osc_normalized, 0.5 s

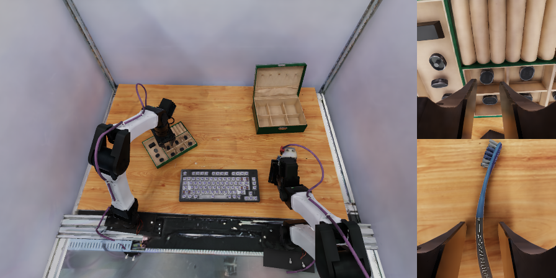R 263 -271 19, 74 1 -67, 1 -100 0, 40. L 343 232 37, 19 15 -97, 60 -80 0, 27. Camera -146 -47 954, 50 9 -86, 13 -99 -3

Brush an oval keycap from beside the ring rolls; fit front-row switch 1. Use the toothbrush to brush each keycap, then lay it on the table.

[0.001, -0.005, 0.000, 0.000, 0.000, 0.000, 0.08, 0.002, -0.002, -0.069, 0.000, 0.000, 0.000, 0.39]
